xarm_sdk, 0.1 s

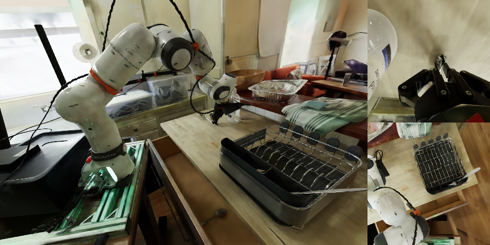R 558 382 21, -18 29 -94, -86 -50 1, 20. Camera 282 -537 497, 6 90 -44, 99 -11 -11
arm.set_servo_cartesian([557.8, 382.2, 20.6, 179.1, 19.9, -60.1])
arm.set_gripper_position(195)

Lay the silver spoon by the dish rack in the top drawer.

arm.set_servo_cartesian([557.4, 381.2, 79.5, 179.9, 11.7, -60.5])
arm.set_gripper_position(1)
